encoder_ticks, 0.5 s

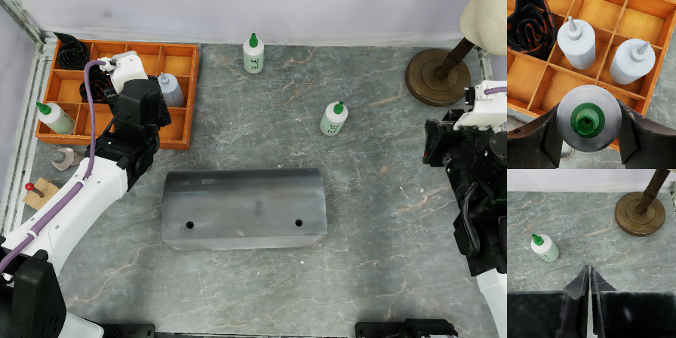R joints -1 65 54 -10 0 0, 378 -310 263, 93 -1 -36, -1 -100 1, 0. L joints -17 103 69 -4 -30 -19, 478 236 132, 80 27 -54, 30 -95 -3, 50. Camera 116 2 866, 29 0 -96, -1 -100 0
2037,2782,2660,1932,2054,2045,0,1850,3215,2829,1997,1705,1829,50

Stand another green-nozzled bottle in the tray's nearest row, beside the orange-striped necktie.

2037,2782,2660,1932,2054,2045,0,1940,3178,2836,2013,1665,1804,8
